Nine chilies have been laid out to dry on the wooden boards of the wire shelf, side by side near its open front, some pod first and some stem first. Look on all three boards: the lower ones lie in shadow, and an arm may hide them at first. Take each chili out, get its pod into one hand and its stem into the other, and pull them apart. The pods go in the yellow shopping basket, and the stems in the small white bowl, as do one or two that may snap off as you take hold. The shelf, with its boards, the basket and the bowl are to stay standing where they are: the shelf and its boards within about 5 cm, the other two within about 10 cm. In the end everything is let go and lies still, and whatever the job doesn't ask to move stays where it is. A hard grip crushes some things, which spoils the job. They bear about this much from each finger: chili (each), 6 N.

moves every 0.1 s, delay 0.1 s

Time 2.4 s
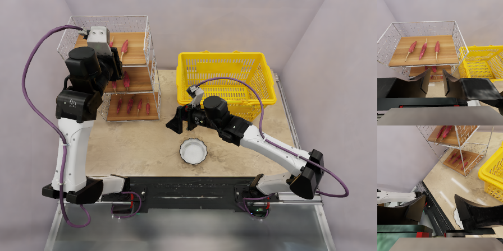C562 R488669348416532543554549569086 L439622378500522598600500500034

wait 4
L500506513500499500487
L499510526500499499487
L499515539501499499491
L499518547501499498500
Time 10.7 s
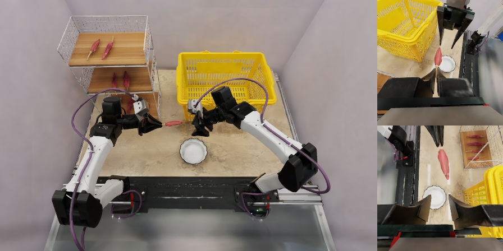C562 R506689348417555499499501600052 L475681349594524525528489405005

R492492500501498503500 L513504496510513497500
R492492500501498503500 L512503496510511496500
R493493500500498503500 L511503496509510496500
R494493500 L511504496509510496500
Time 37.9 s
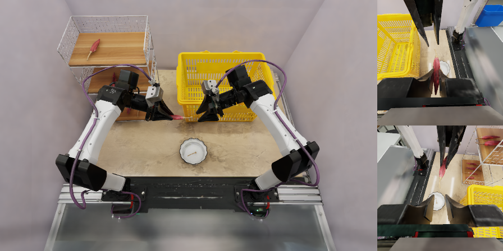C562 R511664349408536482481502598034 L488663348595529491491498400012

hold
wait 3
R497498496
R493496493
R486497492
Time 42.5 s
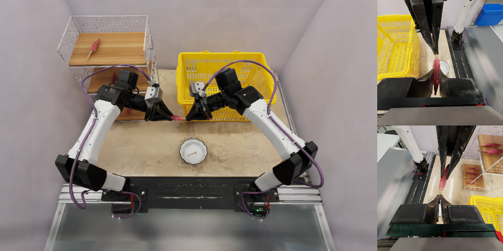C562 R500663346408535482481500598005 L487662347595530490490499400012

R509500499 L494504500
R506499499 L498505499496501499500
R504499500 L499505499496501499500
R504498500 L499505500496501499500
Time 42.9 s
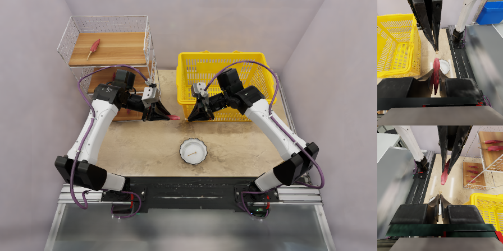C562 R502664346409536482481501598005 L485662347595530492491500400012

R503498501 L499505500496501499500
R503498501 L499504500496501499500
R502498500 L500502500497500499500
R501498500
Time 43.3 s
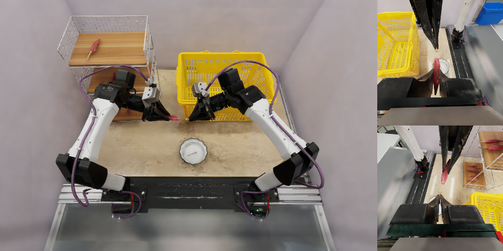C562 R503664346409536482481501598005 L485663347595531491491498400012

R500498500 L501498498
R500498500 L500499499
L500499499
hold
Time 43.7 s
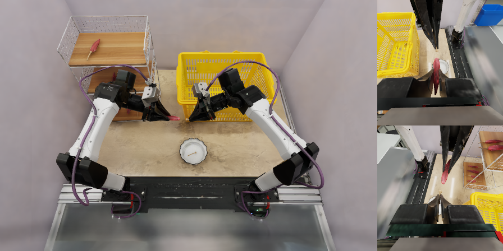C562 R503664346409536481481502598005 L485663347595530490490497401012

hold
hold
hold
hold
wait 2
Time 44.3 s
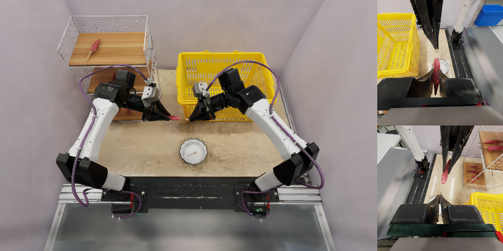C562 R503664346409536481481501598005 L485663347595529490491498400012

hold
L500502500
L500502500
L500502500
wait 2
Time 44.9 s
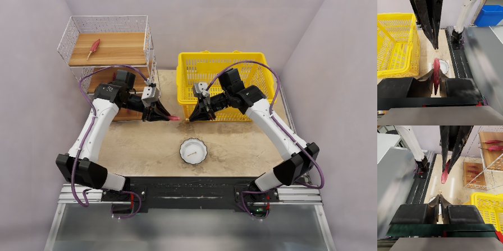C562 R503664346409536481481501598005 L485663347595529490491497400012

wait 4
R500503500500501499500 L500501505501499502500
R500506500 L500501510502497503500
R500515500500503497500 L505501522503493508500
R500524500500505495500 L509502534504489512500
R500535500499507492500 L516502543505486516500
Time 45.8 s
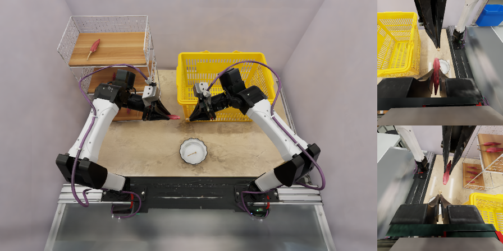C562 R503663345408536482481500598005 L485663349595531493494497400012

R500539501499508491500 L522500549505483516500
R498540501499509491500 L526502551504481516500
R498540501500509491500 L526502552504479515500
R499539502500510492500 L526503554504479513500
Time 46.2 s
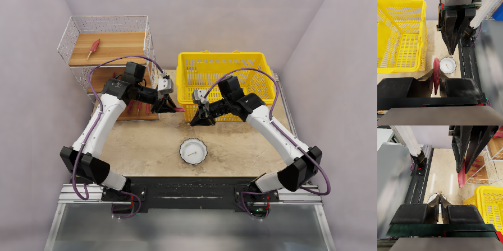C562 R504672344410541487487502599005 L492664358590544503504499400012

R499538503501510492500 L525503555504478511500
R499538503501510492500 L524504555503478510500
R499538503501510492500 L524505554503478509500
R499538503501510492500 L524505553503480507500
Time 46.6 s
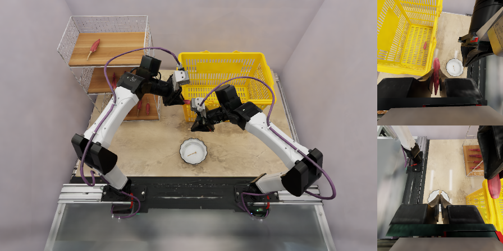C562 R505681343412547494494503600005 L500667371583554516519499402012

R500539503501510493500 L524507551503480506500
R500538503501510493500 L523509550503482506500
R500538502501510493500 L524510549504483505500
R499536503501510494500 L524511548504484504500
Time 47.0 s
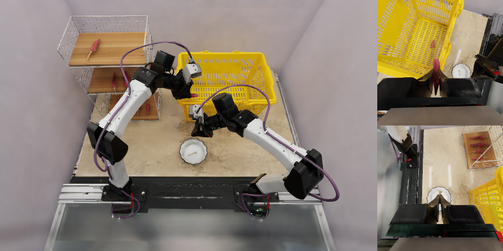C562 R506691342415553499502504600005 L506672383575560526533499406012

R500536502501511494500 L523513547503485504500
R501536502501511494500 L523514546503486504500
R501536502501511494500 L523515544504487503500
R501536502501511494500 L522521538503487503500
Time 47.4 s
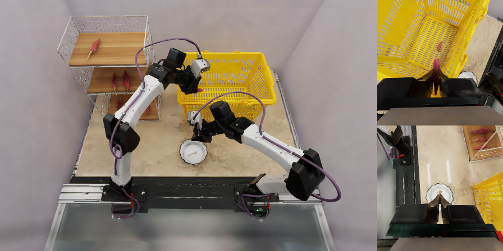C562 R506700341418557505509504599005 L513679395570564533544499410012

R502536502501511494500 L522523535502488503500
R502536501501511494500 L524523535503488502500
R502536501501511494500 L524523535504488502500
R502536502501511495500 L521528530504488502500
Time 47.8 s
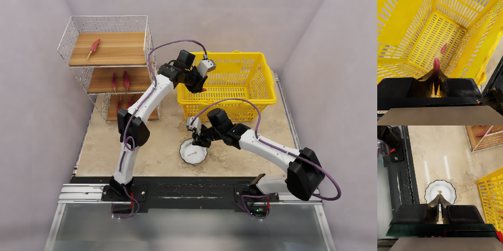C562 R507708340422561510516505599005 L518687402565567536550498414012

R501536503501511495500 L521529528504488502500
R500537504501512496500 L519530525504489502500
R499538504501511496500 L518533523503489503500
R498538505501511496500 L513535520502489504500
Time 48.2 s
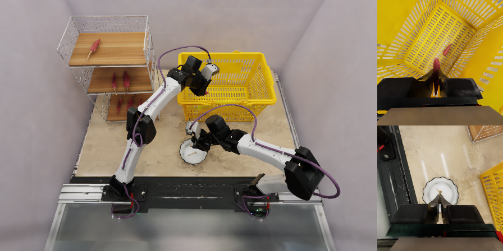C562 R507717340425564517524504597005 L523701407559571538558496418012

R498536506501510497500 L510536516501489506500
R498531507502509498500 L504535512500490507500
R499529507502508499500 L500535508499491509500
R500522505502506499500 L500522507500493507500
